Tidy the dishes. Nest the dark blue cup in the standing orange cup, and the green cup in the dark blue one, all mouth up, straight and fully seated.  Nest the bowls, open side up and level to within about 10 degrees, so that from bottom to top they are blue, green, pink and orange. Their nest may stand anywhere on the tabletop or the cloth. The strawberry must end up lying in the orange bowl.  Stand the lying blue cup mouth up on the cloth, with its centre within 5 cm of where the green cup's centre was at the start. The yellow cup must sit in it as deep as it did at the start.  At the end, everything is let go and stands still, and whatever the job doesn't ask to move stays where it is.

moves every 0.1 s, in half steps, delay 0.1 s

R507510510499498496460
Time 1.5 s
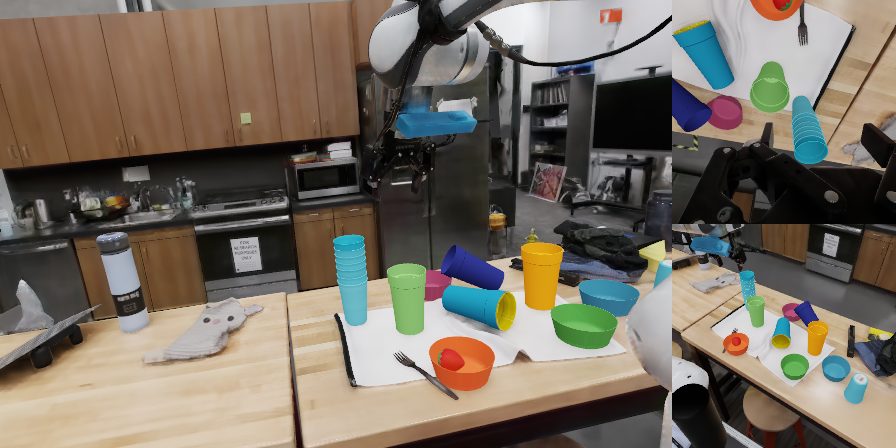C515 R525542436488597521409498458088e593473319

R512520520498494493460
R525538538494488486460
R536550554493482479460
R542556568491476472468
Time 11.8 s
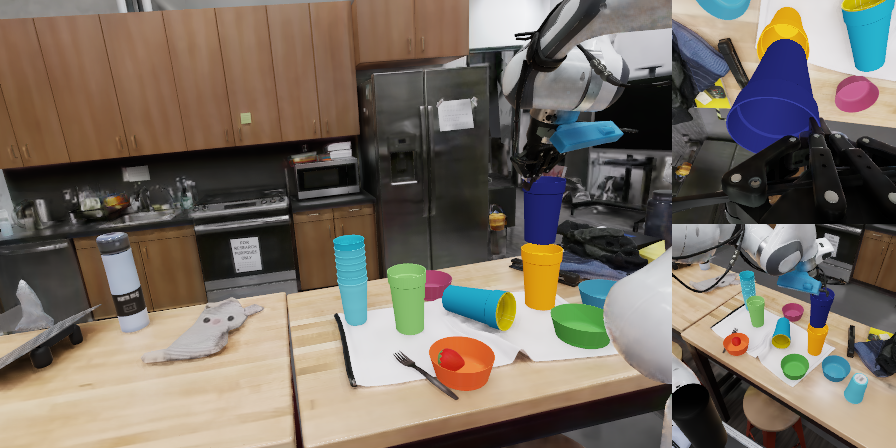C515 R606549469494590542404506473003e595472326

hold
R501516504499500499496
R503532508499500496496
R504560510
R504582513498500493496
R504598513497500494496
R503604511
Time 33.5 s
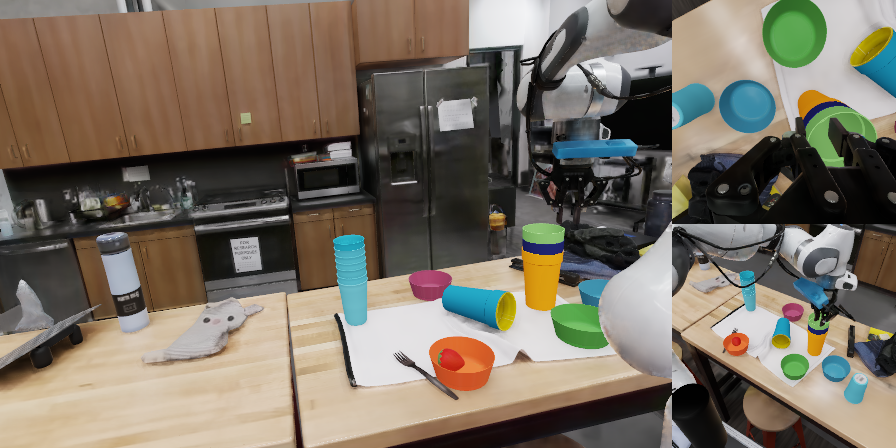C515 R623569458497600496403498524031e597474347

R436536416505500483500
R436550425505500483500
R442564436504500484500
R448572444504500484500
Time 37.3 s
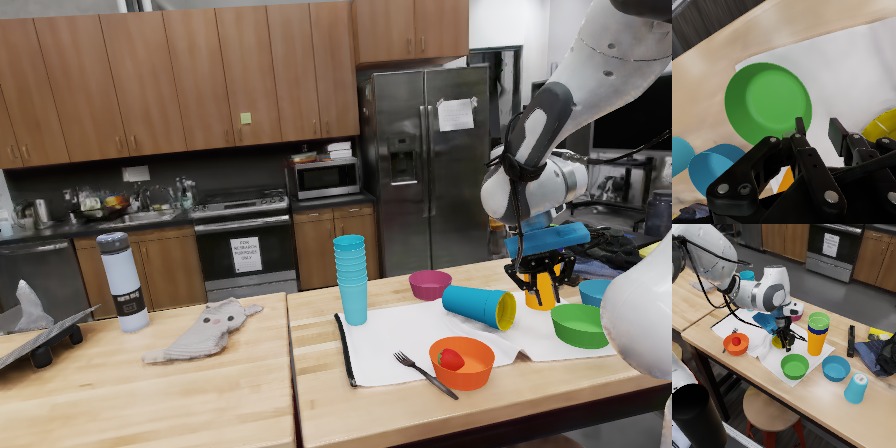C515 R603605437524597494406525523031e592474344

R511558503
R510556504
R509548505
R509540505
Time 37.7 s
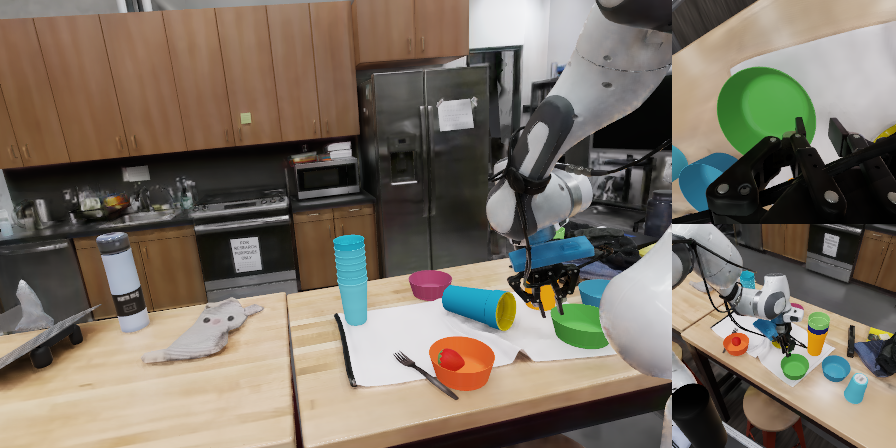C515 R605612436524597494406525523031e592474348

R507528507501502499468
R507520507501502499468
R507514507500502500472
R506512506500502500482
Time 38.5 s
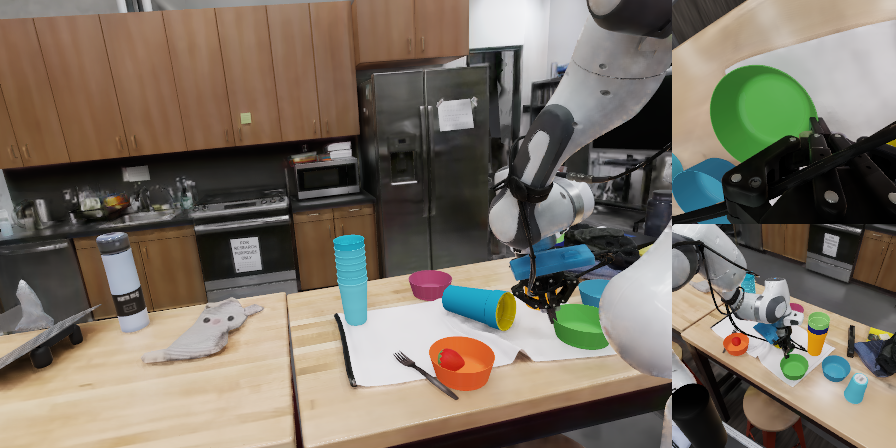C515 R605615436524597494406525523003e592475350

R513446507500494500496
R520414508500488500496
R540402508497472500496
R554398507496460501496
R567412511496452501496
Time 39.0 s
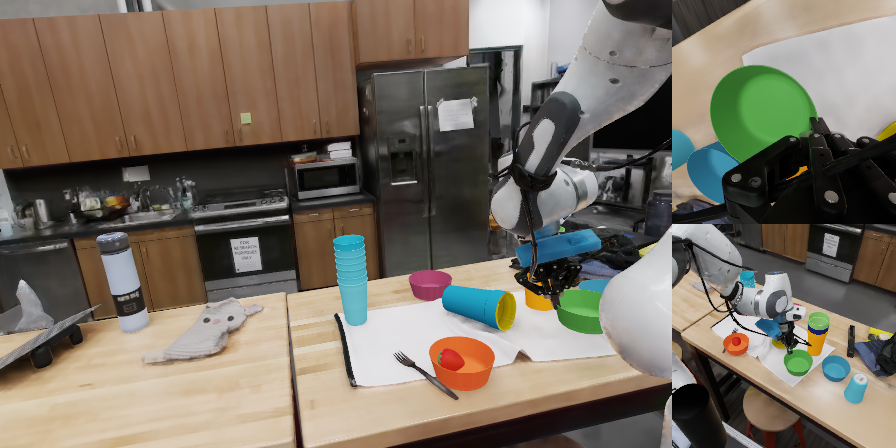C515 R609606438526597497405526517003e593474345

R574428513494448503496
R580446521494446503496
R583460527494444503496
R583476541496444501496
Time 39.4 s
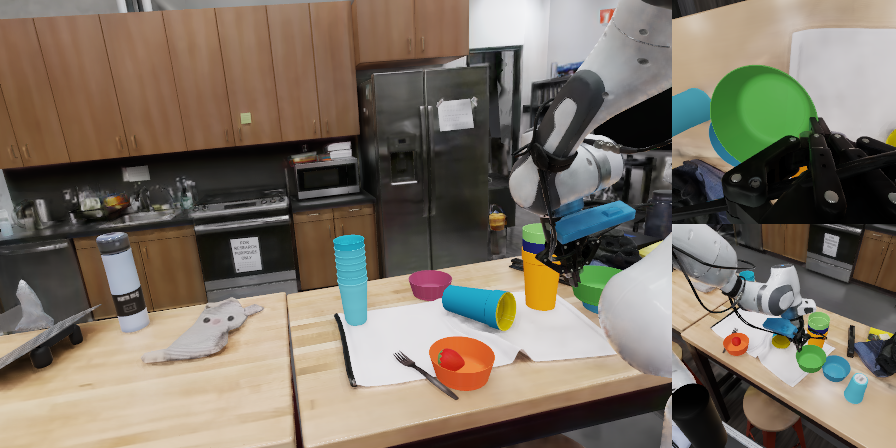C515 R620596440526596503404526493003e594473338

R576490551497446503496
R555498544497458503496
R543512547497464503496
R532518547497468503496
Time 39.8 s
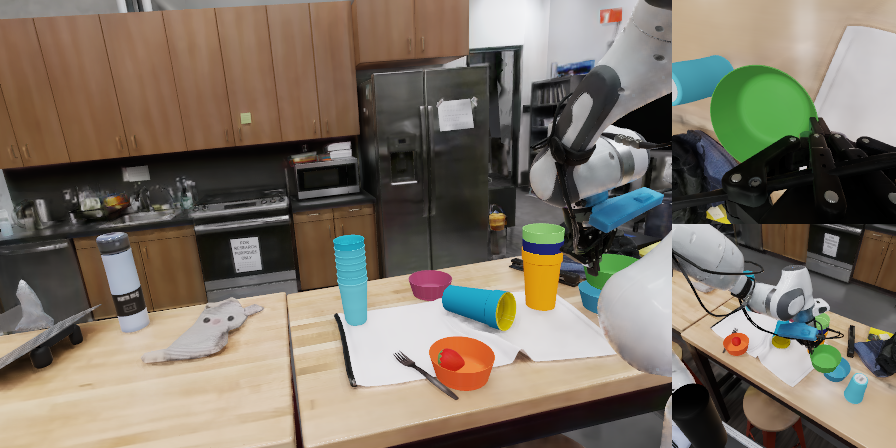C515 R631594444525596508408527470003e596473339

R529520548499472504496
R529520545499474504496
R525516538499480504496
R520512534497484503496
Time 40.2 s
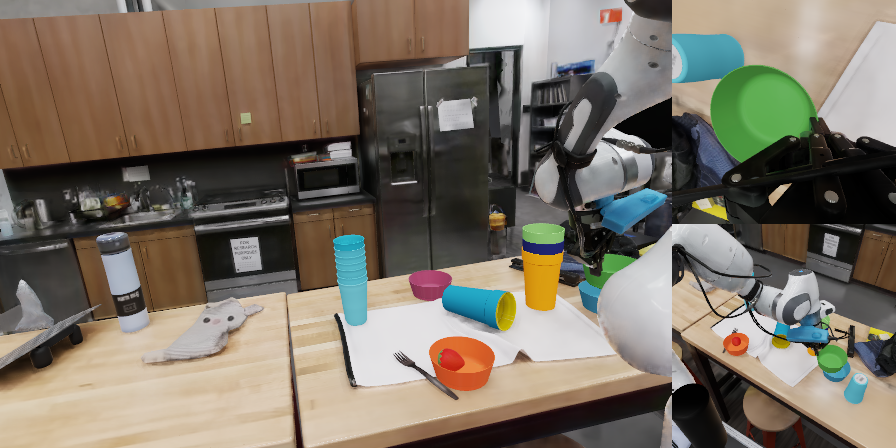C515 R635596449524597511413526459003e597474344

R516510532499488501496
R513510532500488503496
R515510531500488503496
R516512529500488503496
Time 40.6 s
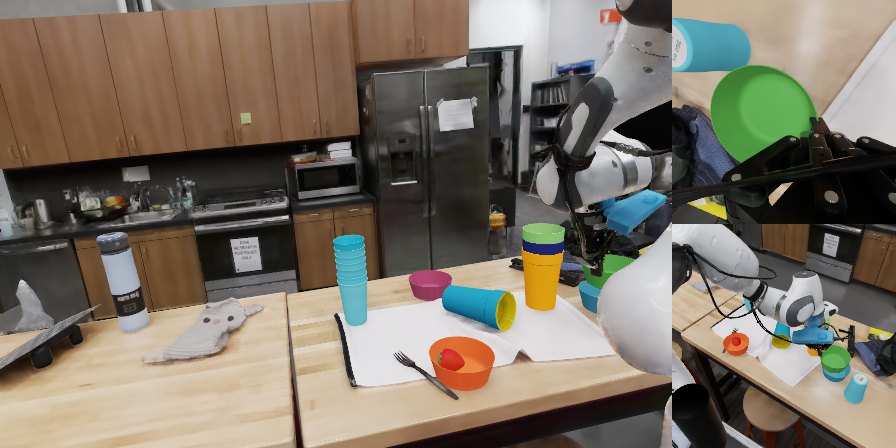C515 R637598451523597512415526454003e598474347

R516510527500490503496
R512508525500494503496
R507504521500496503496
R505502518
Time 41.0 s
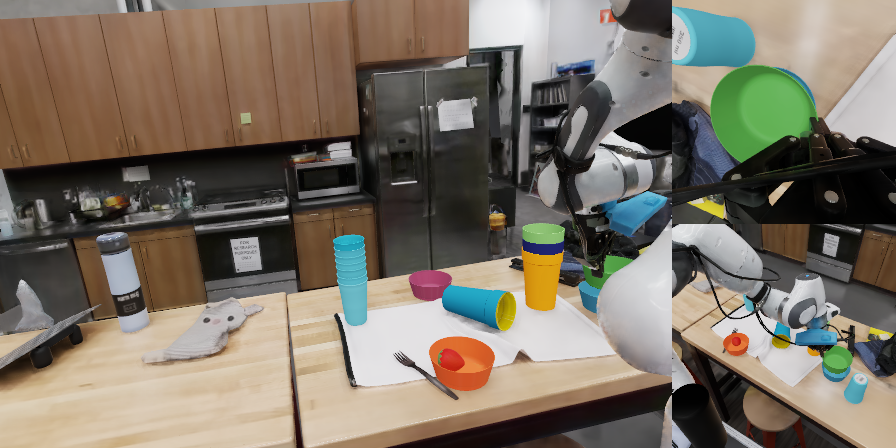C515 R639599452523597512416526452003e598475349

R503500517
R505500515
R503500514
R504502510
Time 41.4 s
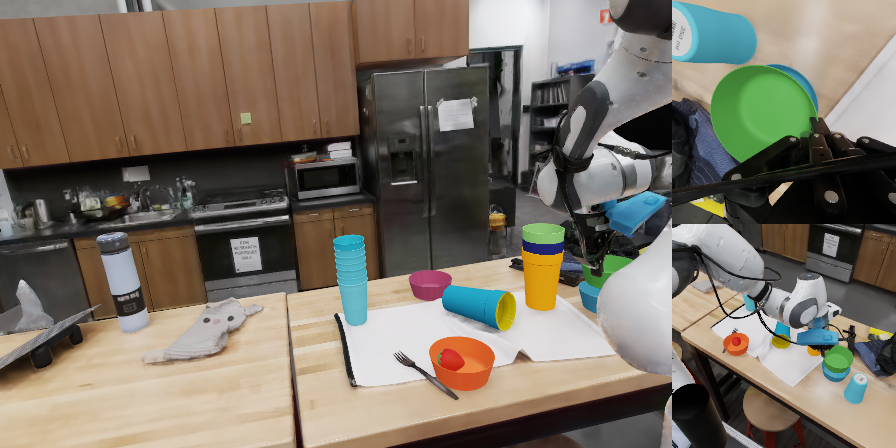C515 R639599454522597513417526451003e598475350

R500502506
hold
hold
R496500499
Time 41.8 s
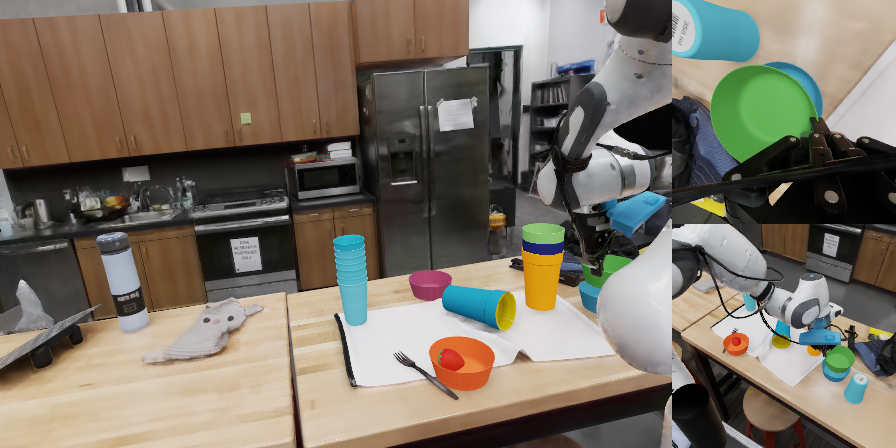C515 R640599455522597512417525451003e598476351

R496498499
R496498499
hold
hold
hold
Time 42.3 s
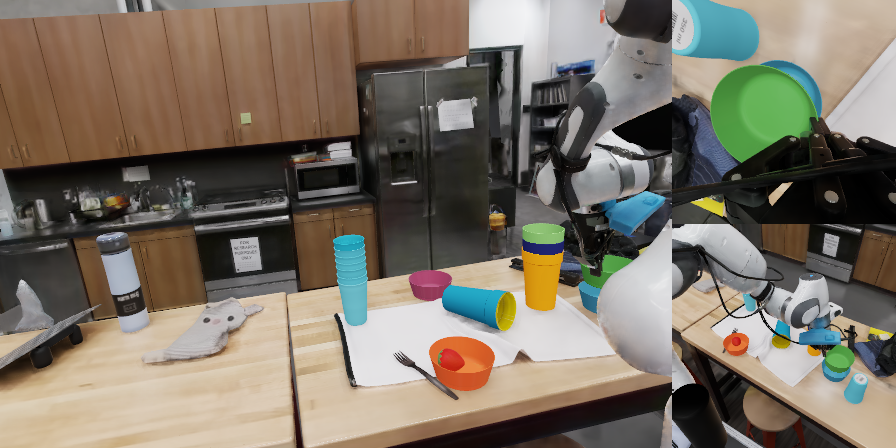C515 R639599455522597513417525450003e598476351

hold
R501512499
R503526500
R501544501
R501558501499500499496
R500562500
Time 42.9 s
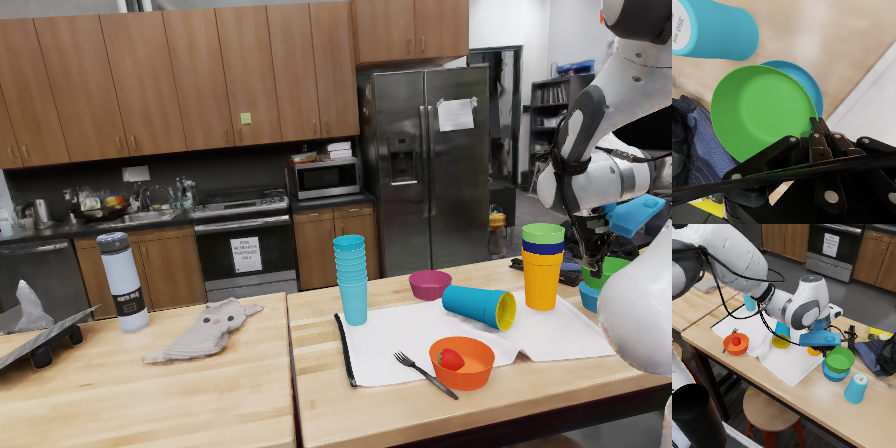C515 R640602455522597513417525450003e598476353

R500558500
R501546499
R501538499
R501524499501502499528
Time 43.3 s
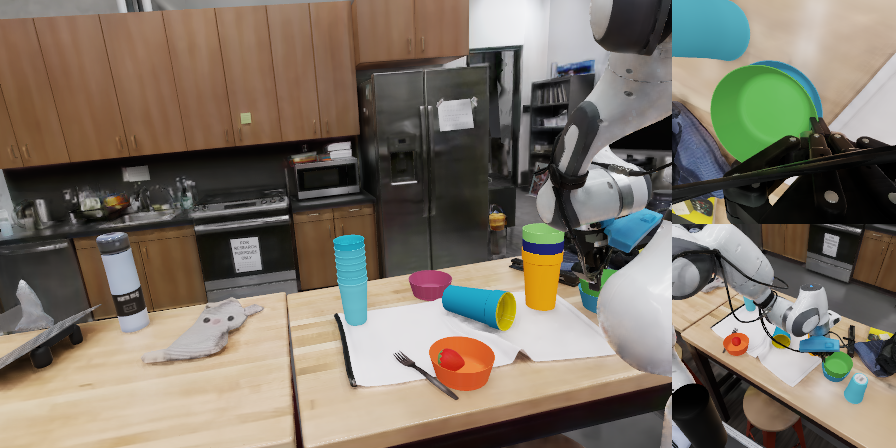C515 R640609455522597512417525449003e599478358

R500516497501502499528
R500510497501502499526
R500510494501502499516
R498496493501502499507
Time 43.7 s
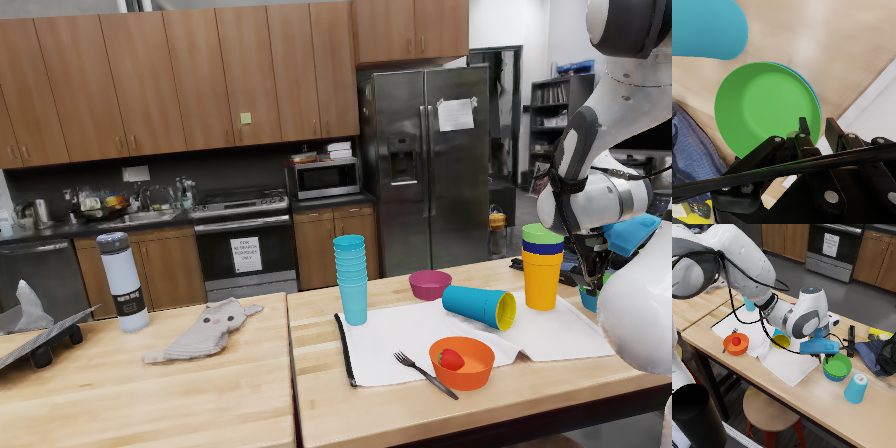C515 R640611456522597513418525449028e599479360

R498482493
R494452492
R493424490
R491418486
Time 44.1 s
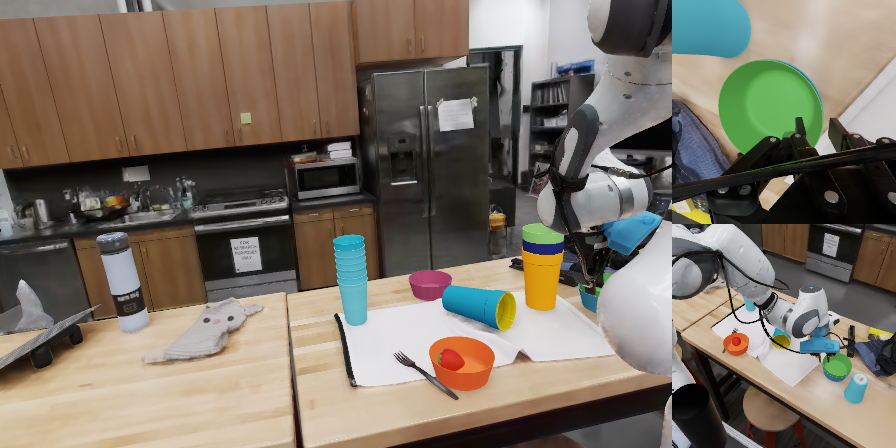C515 R640608457522597514418526450031e599478358

R491422483
R493448482
R495472482494502500500
R497490483493502499500
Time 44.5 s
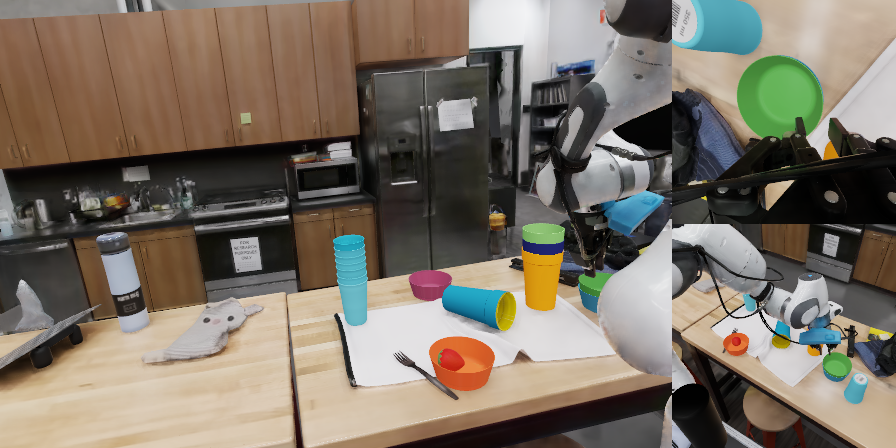C515 R639598457522596515417527451031e598475351

R495500485493502499500
R497500486493500499500
R497500489
R498498490
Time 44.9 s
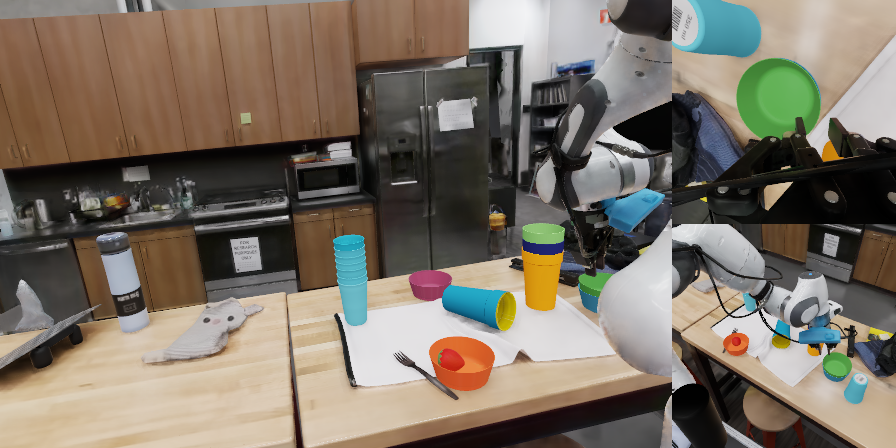C515 R639598455522597514417526450031e598475350

R500496494
R501494499
R503494500
R503496500
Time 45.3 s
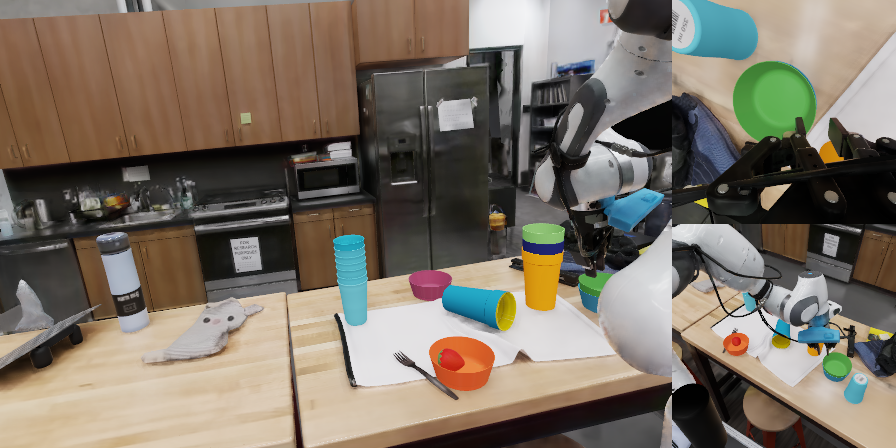C515 R638598455522597512417525450031e598475350

hold
hold
hold
hold
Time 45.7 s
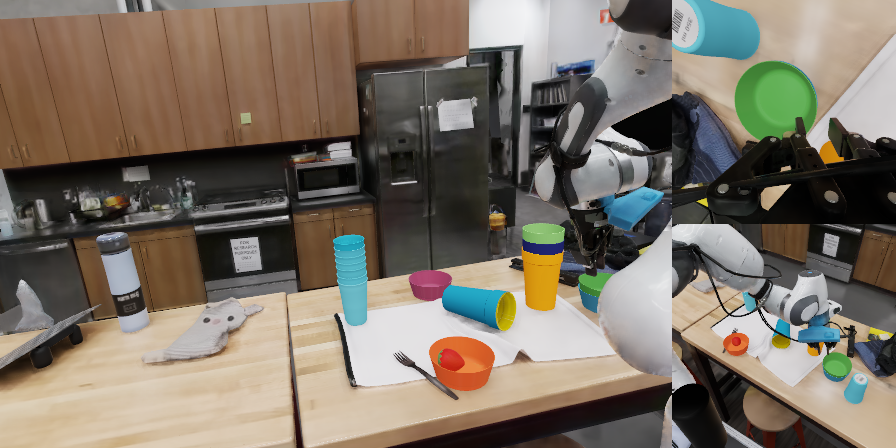C515 R638597455522597512418525449031e598475349

hold
hold
hold
R491498489
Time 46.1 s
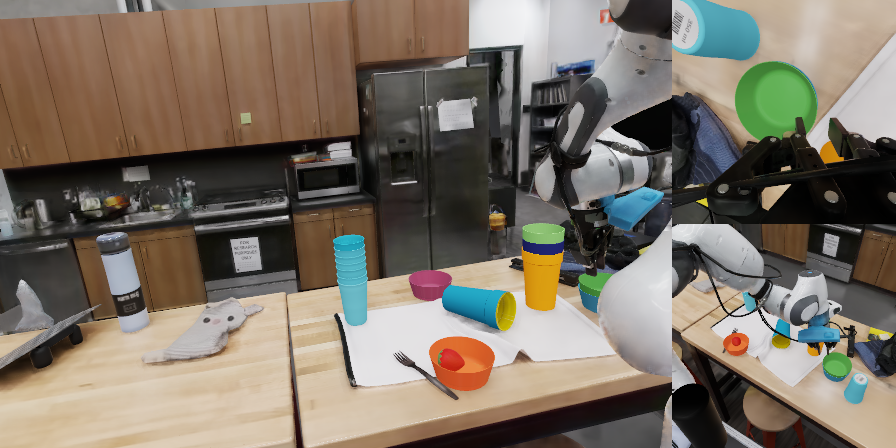C515 R638597455522597512417525450031e598475349

R480492481500498500500
R458484463501494501500
R441478446501490501500
R427472438501488501500
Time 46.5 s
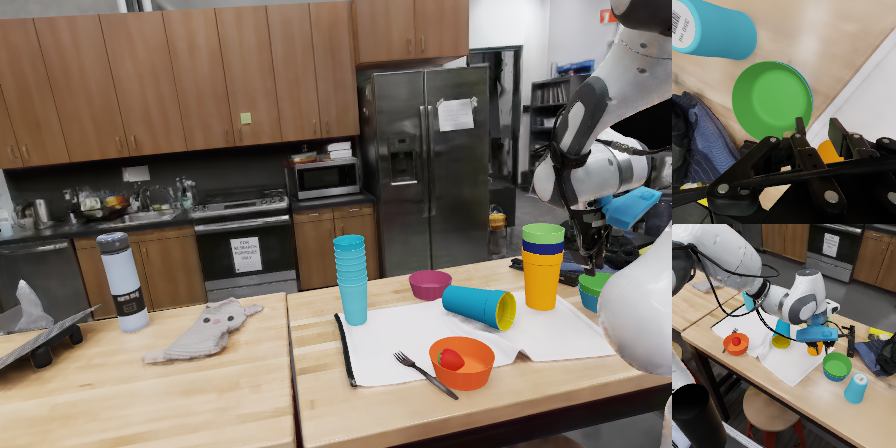C515 R636597453523597512418526449031e597474347

R417470434501488501500
R410472441501486501500
R403476448503486503500
R399482461503486503500
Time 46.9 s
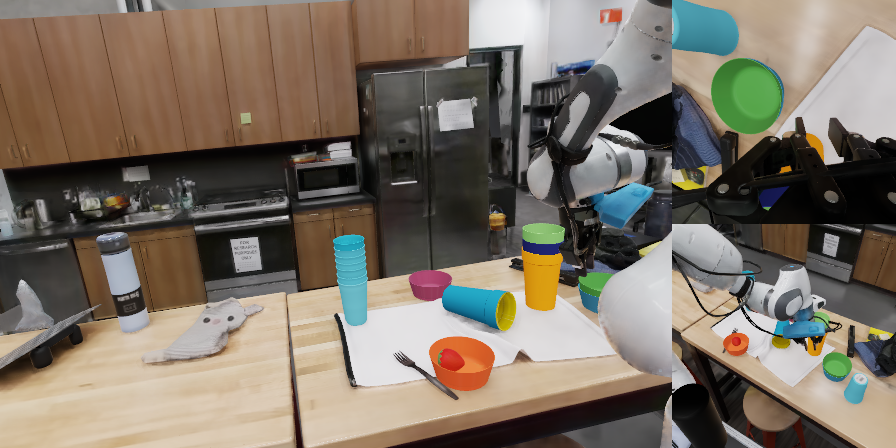C515 R626593446522597514421526444031e595473337

R398488471500486503500
R398494485500486503500
R398498496500486503500
R398504508500486503500
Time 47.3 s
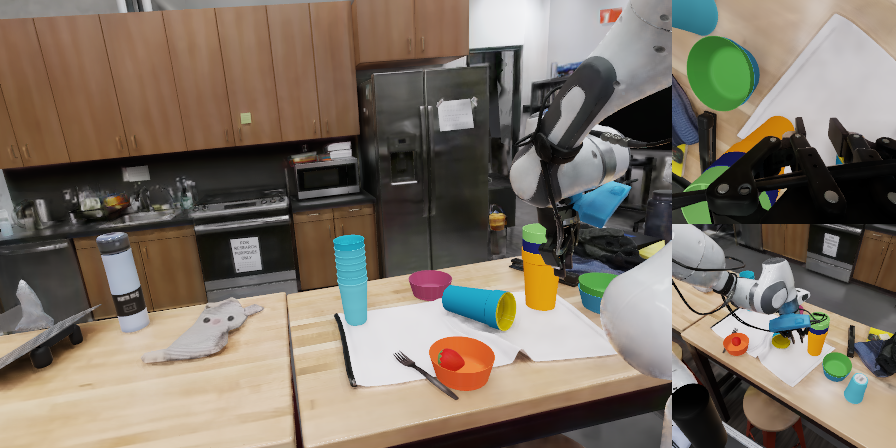C515 R612590443521596516426526439031e594472330

R400508515500488503500
R401510525499488504500
R404514533499488504500
R408518544499488504500
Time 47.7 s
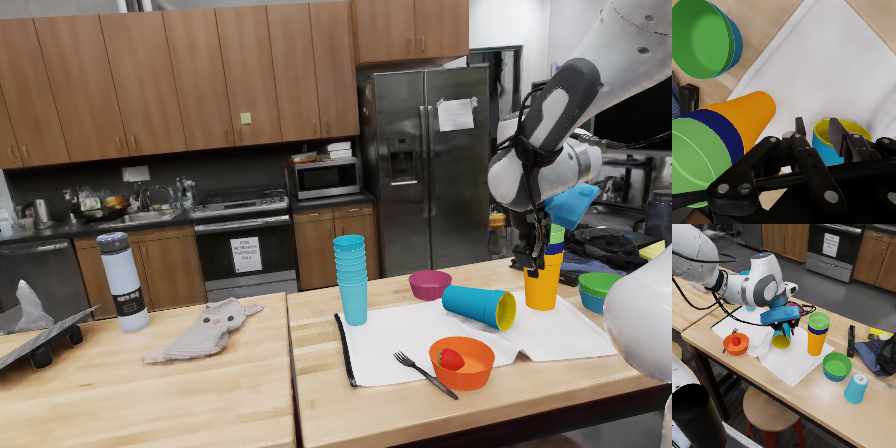C515 R598590445521596518430527434031e592472330

R409522554497488506500
R408526561497488506500
R408528567497488506500
R408530570497488506500
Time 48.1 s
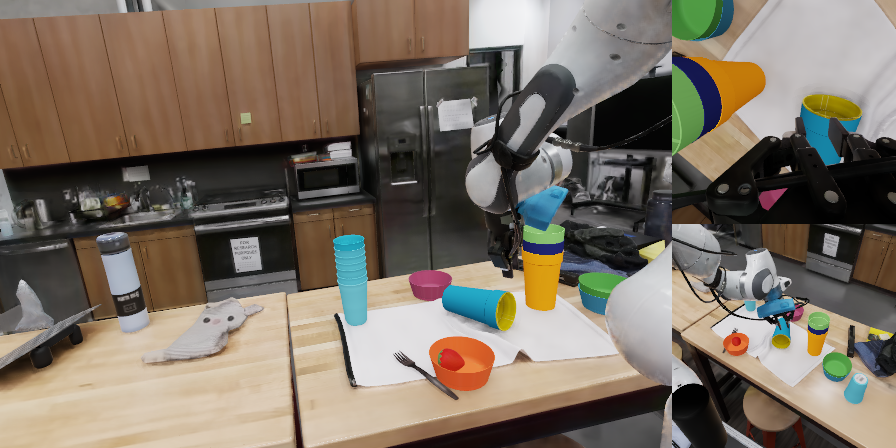C515 R587591450520596519435528429031e591472336

R409532571497488506500
R411534572499488507500
R412534574499488507500
R412534577499488507500
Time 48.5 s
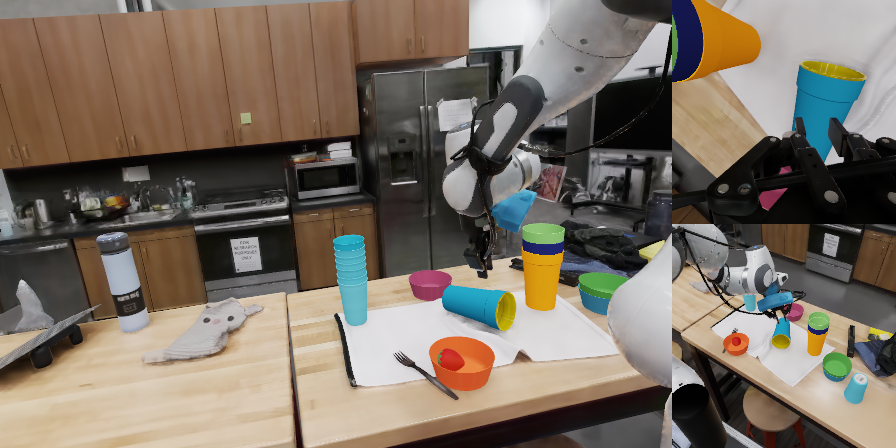C515 R576594458519596520440527425031e588474346

R412534580499488507500
R412536580499486507500
R414538581497486506500
R415538579497486506500
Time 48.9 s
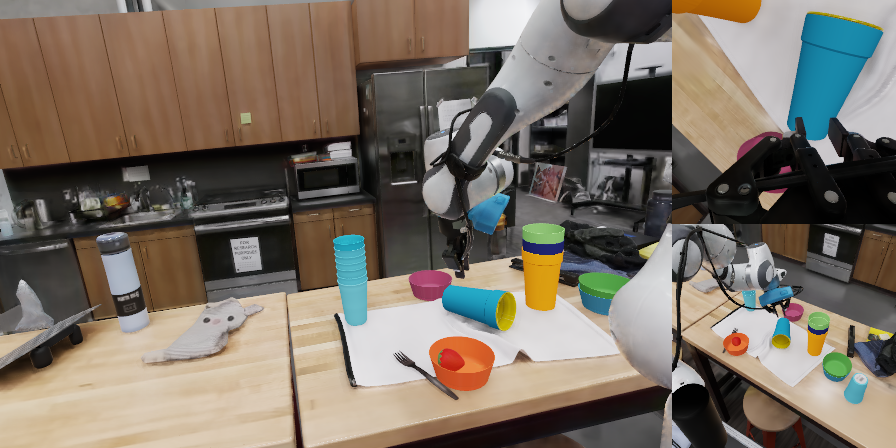C515 R566597468517596521444527422031e586477356

R420536578499486504500
R439532561497488503500
R447528555497488503500
R456526546496488501500
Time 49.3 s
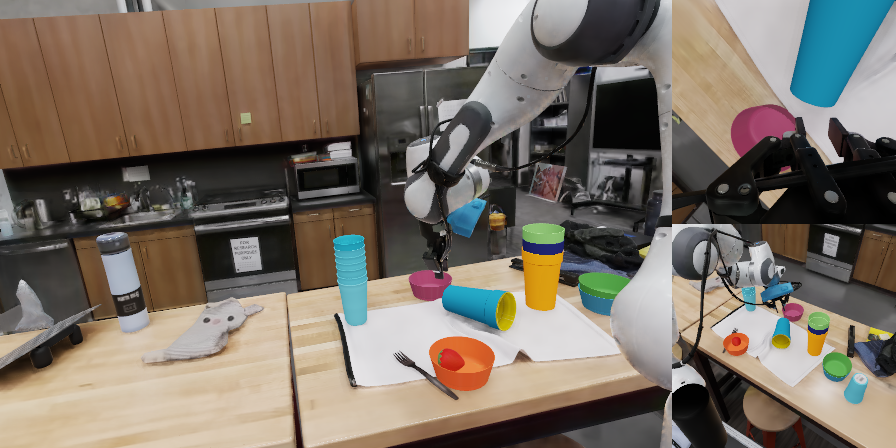C515 R556600476514597522447526419031e583481365

R458522543497488500500
R461520538497488500500
R467518529497490500500
R471518525497490500500
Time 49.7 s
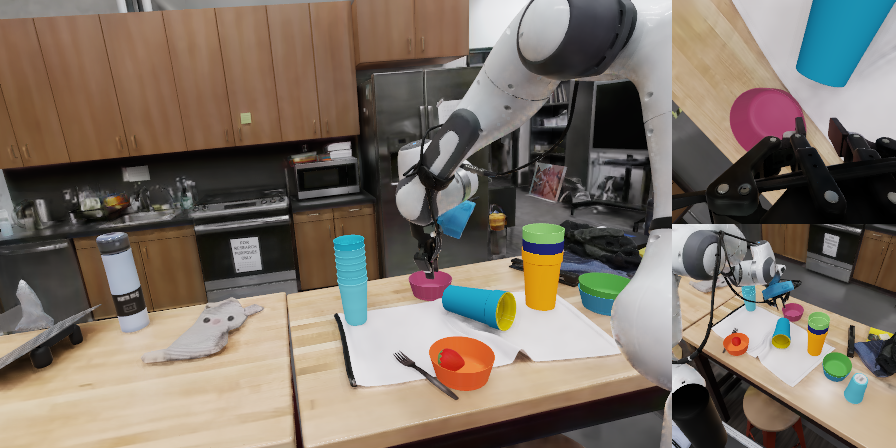C515 R552602482513597522449526418031e581484370

R475516523496490499500
R476516522496490499500
R476516522497492500500
R475518520497492500500
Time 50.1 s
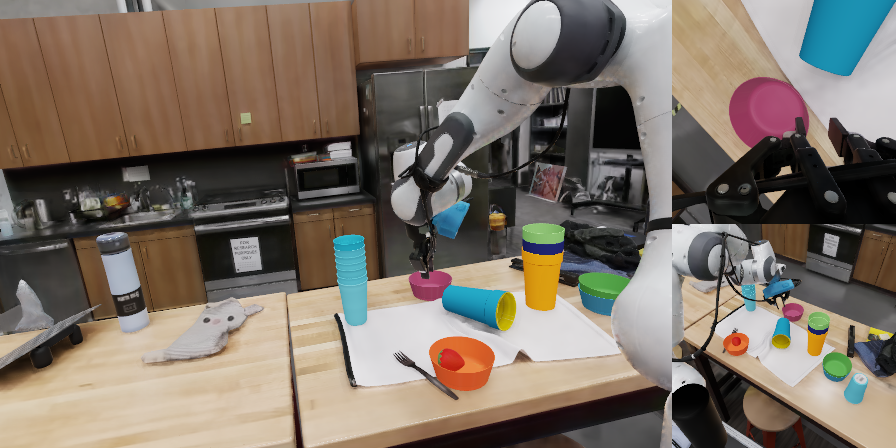C515 R549602484513597522450526418031e580486372

R479516516497492500500
R480516512497492500500
R486514509497492500500
R489512506496492499500
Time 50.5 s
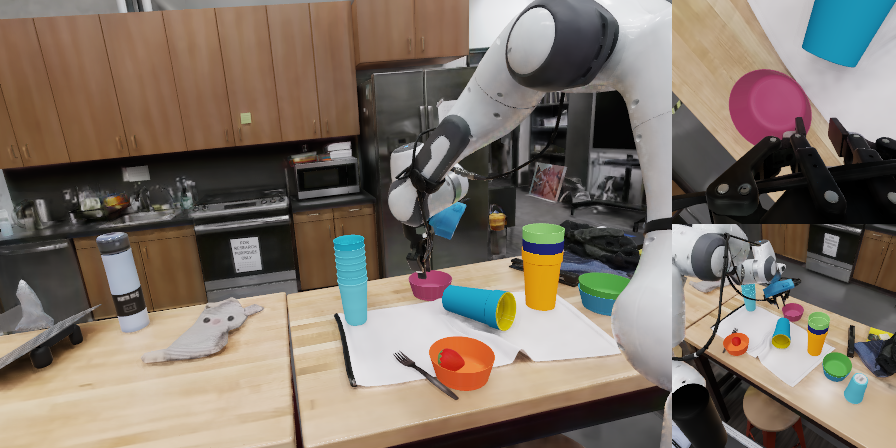C515 R548603486513597523450526417031e580487374

R489510506496492499500
R487510504497492500500
R489510503497494500500
R493510502
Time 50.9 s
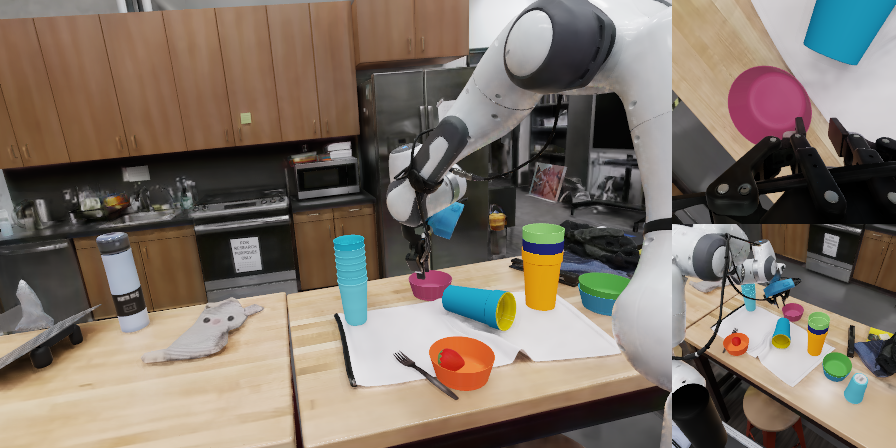C515 R547604486513597522452526416031e579487375

R499506501
hold
hold
hold
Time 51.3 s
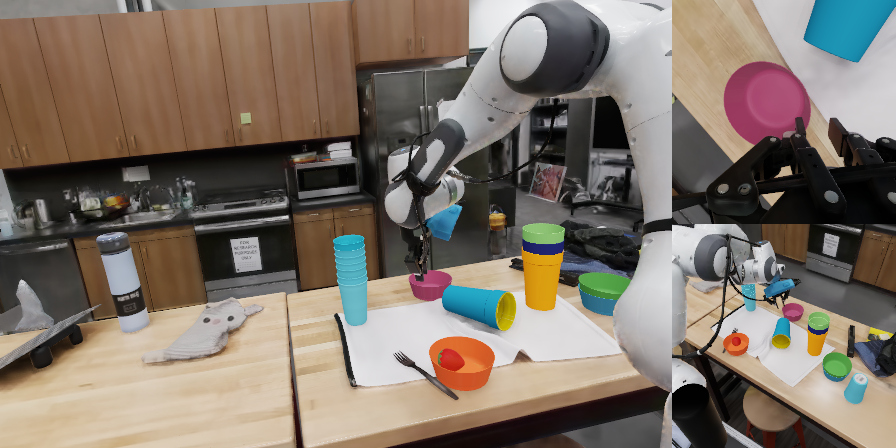C515 R546605487512597521453525415031e578488376

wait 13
R501512501
R503526503
R504542507
R504556513
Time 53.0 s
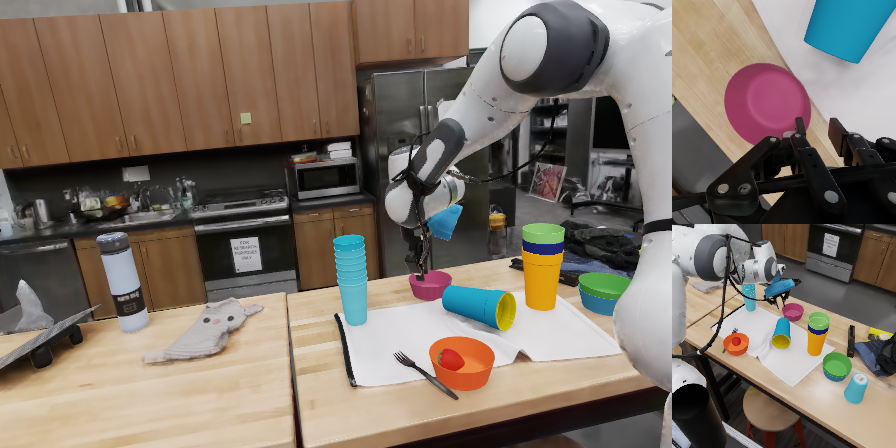C515 R547605486512597521453524415031e578488376

R503562517
R500560523
R499550524
R498542526507500501500
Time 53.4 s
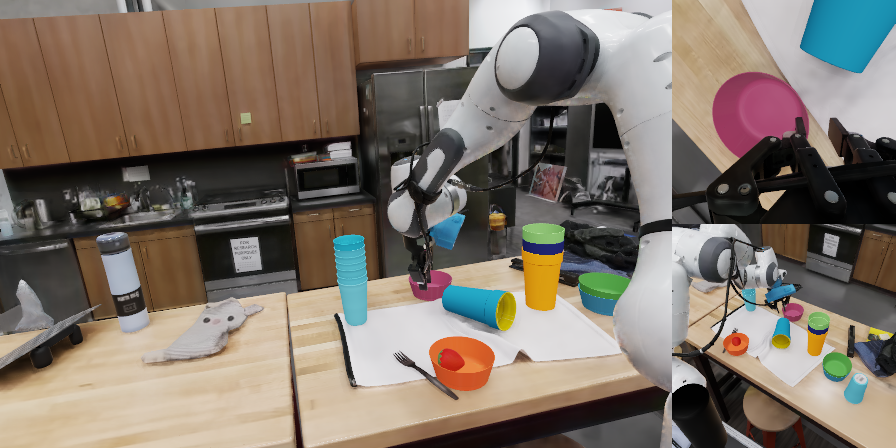C515 R548612486513597519453523415031e578490379

R495530526507500501468
R493522524507500501468
R492516523506500500472
R492514523506500500482
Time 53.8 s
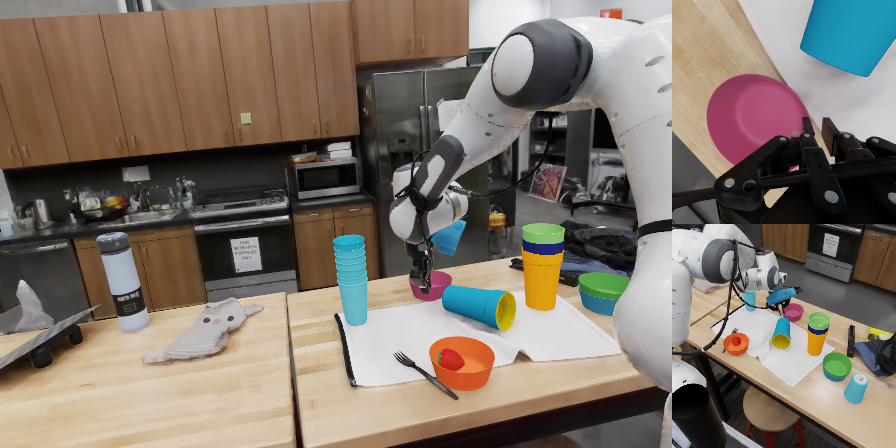C515 R549615486512597519452522415012e578492380

R492514523506500500493
R493514521506500500500
R495498520
R496480513
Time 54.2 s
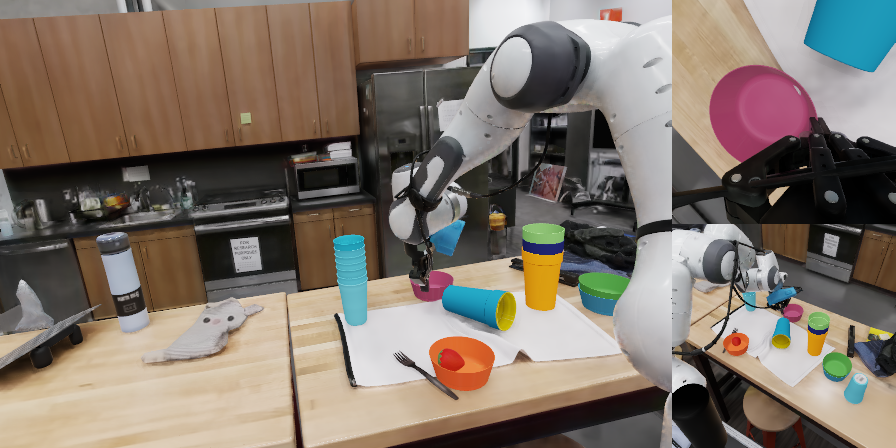C515 R548615488512597520453523415003e578492381

R509456511
R519436510503504500496
R544424509500506500496
R567420506499508499496
